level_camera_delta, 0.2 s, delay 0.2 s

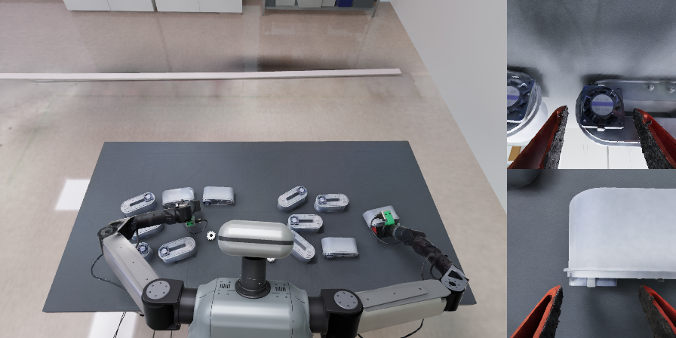R 612 1249 535, -14 82 56, 96 -1 26, 58. L -279 1252 651, -10 79 61, -99 0 -17, 57. Camera 1303, 2 82 57, 100 -2 0

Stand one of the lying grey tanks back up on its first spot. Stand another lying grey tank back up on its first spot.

R495502507500499501501 L498501506500500500501
